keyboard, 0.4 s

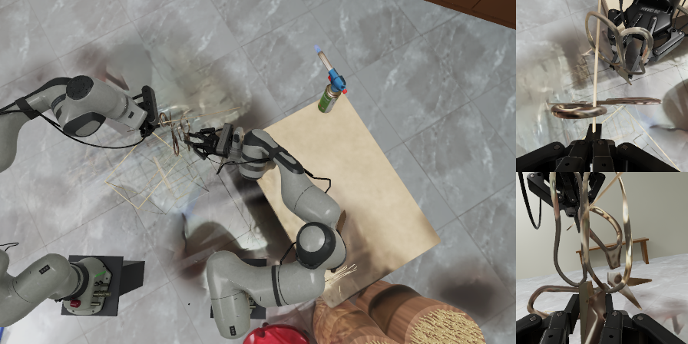R -270 1151 363, -97 0 26, 26 18 95, 31. L -372 1059 383, 25 97 5, 19 0 -98, 2. Camera 1347, 0 98 20, 100 0 0

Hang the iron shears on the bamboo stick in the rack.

R> a11 f2 s2 x31 L> d9 r1 w2 x2
